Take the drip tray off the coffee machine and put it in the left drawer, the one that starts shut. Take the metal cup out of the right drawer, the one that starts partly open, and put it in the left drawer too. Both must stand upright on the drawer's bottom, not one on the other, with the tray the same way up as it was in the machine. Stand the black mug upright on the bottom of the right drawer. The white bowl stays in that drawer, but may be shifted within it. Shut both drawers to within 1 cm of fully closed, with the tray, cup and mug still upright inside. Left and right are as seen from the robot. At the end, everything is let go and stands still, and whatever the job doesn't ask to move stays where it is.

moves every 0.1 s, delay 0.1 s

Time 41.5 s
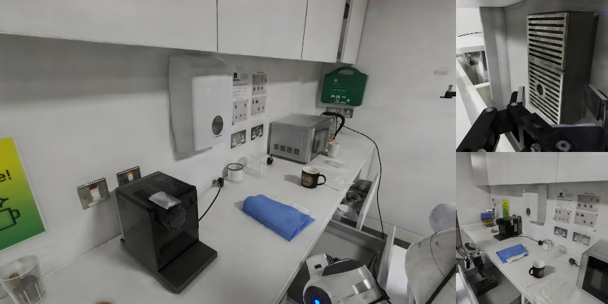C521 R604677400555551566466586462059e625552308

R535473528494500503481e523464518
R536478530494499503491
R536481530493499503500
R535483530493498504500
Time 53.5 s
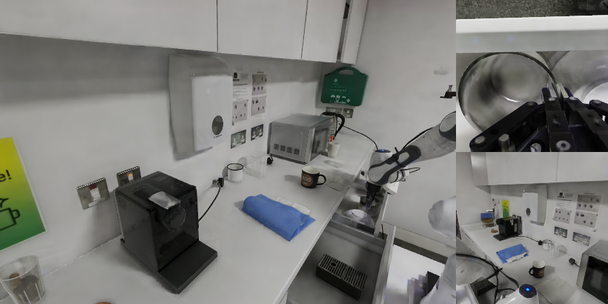C521 R700684511504600505435507424006e703548414

R494442495
R495438491
R495440488497499500495
R495444487497498500495e481467473
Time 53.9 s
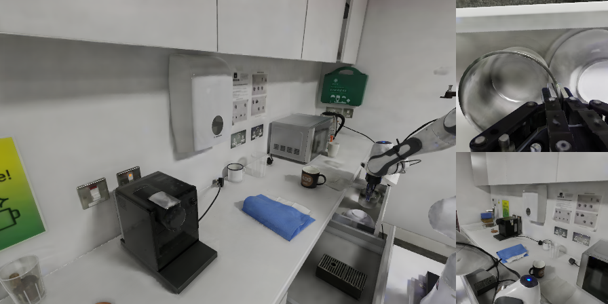C521 R699670513504600507434508425006e701543410

R496459486497498500495
R496473486497498501495
R496484486496498501495
R496490488496498501495
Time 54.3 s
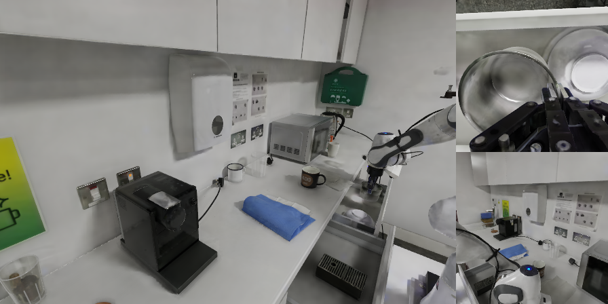C521 R699662513505600507434509425006e698538407

R496491489497498501495
R496490491497499501495
R497490492
R498491494
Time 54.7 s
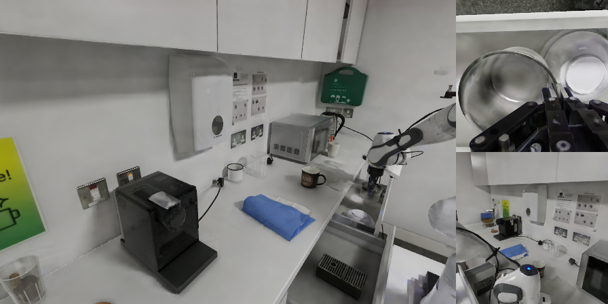C521 R698661511504600505435506424006e697537406

R500494496
R501498498
hold
R501502501
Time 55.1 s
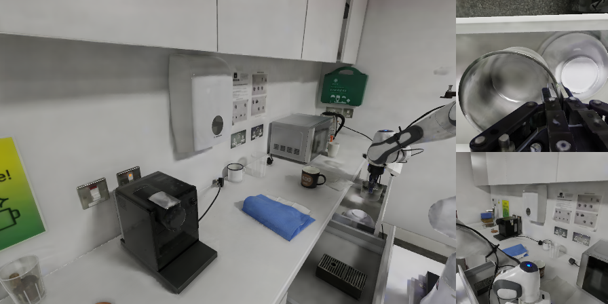C521 R698659510504600504435506424006e696536405

R500502502
R499501502
R499501503
R499501502
R499502502
R500502502
R500502502
R500502502
R500501502
R500501502
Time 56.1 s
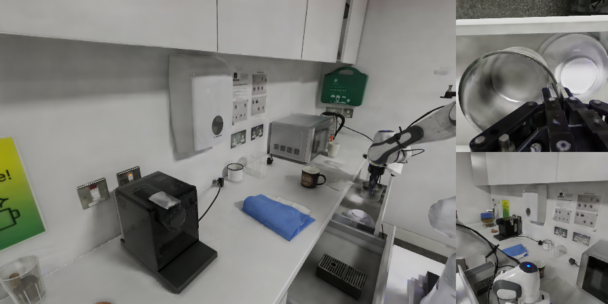C521 R698659509504600504435505424006e696536405

R500500503
R500500503
R500500503
R492501494
R484501485
R475502475
R470502466
R469499459
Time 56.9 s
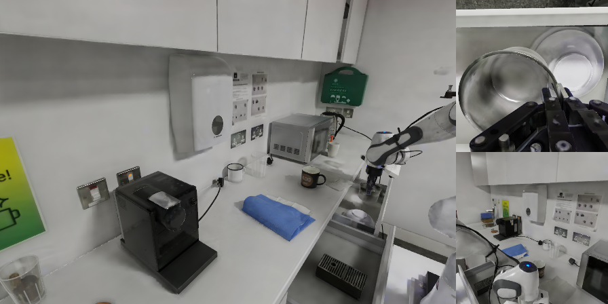C521 R692661507502600503436504423006e695535404

R470497456
R472496454
R473496453502501498495
R474496453502501497495
